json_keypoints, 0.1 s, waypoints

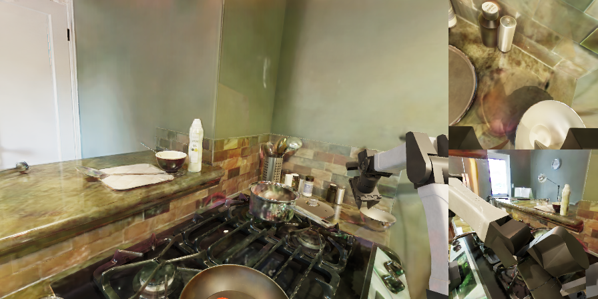R 209 -503 79, 14 -70 -70, -87 -42 24, 31. Camera 150 488 432, 61 -77 -20, -77 -64 8
{"arm": {"points": [191.8, -420.0, 163.5, 231.1, -492.8, 73.0, 186.9, -514.1, 85.0]}}

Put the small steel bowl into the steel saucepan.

{"arm": {"points": [192.8, -422.3, 148.4, 231.6, -494.7, 57.4, 187.9, -516.3, 69.8]}}
